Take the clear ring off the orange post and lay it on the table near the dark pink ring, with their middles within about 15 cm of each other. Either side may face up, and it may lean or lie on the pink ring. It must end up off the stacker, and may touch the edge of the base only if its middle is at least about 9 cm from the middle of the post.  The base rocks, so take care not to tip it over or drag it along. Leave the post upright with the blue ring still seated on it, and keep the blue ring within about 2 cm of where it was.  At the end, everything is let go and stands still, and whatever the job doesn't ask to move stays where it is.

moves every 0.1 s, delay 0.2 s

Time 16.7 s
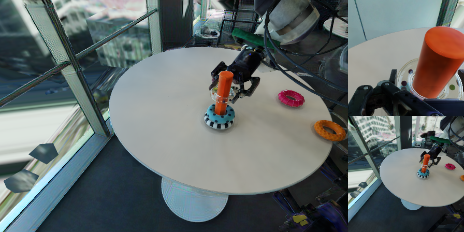C545 R539583356437550440430496571083e626481309

R510449490497500497490
R511455490497500497490
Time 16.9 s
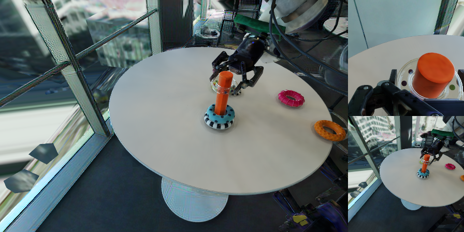C545 R538575357437550440430496571083e627477306

R511467491497500497490
R511476492497501497490
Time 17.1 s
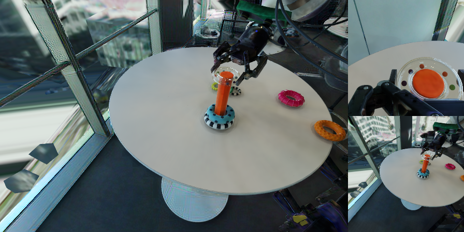C545 R538568356437550440430496571083e628475303

R511486492497501497490
R511492492496500497490
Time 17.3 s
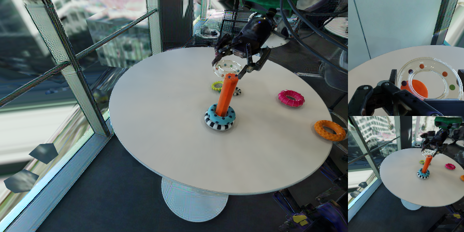C545 R538564356437550441430496571083e628473302

R511495492496500497490
R511496492496500497490
